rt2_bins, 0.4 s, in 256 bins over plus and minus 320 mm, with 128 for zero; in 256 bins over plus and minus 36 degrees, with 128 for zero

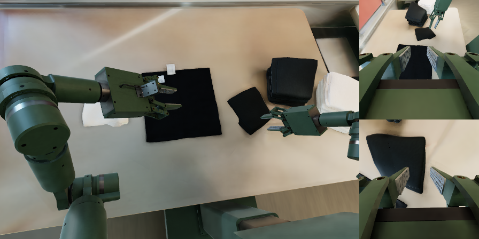R 392 -171 46, 27 15 -95, -83 -46 -31, 48. L 431 239 272, 19 -71 -68, -98 -17 -10, 39. Camera 214 308 774, 29 -15 -95, -13 -99 12

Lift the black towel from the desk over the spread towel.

0 129 128 126 128 128 128 107 128 128 128 128 128 128 135
